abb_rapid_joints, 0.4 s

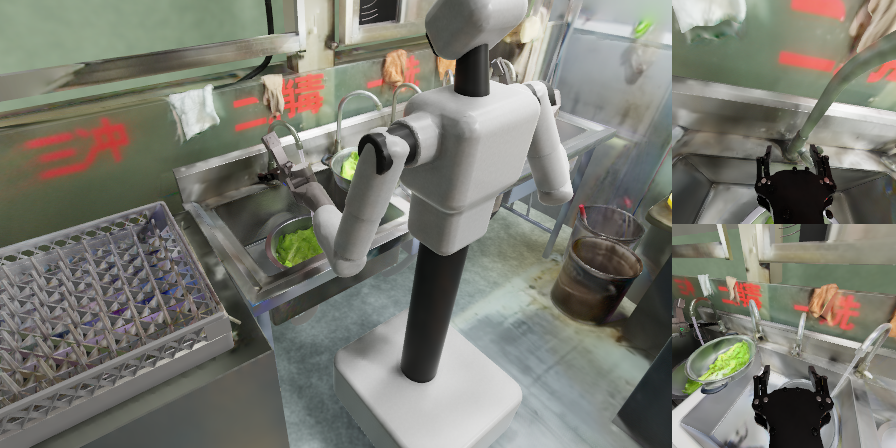R joints -19 24 59 -115 17 32 70, 367 -440 247, 89 37 -26, 39 -92 2, 70. L joints -10 10 15 -90 -28 23 18, 613 199 73, 95 -5 -32, 2 -98 21, 69. Camera -527 719 768, 65 -46 -60, -57 -82 0
T_ROB_R: MoveAbsJ [-19.3,24.3,59.0,-115.4,16.7,32.3,69.8], vmax, fine, tool0;
T_ROB_R: g_MoveTo 70.2;
T_ROB_L: MoveAbsJ [-10.0,9.7,14.6,-89.8,-28.3,22.6,17.8], vmax, fine, tool0;
T_ROB_L: g_MoveTo 69.0;

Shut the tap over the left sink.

T_ROB_L: MoveAbsJ [-7.7,26.4,22.7,-87.0,-19.1,14.7,-1.4], vmax, fine, tool0;
T_ROB_L: g_MoveTo 70.2;
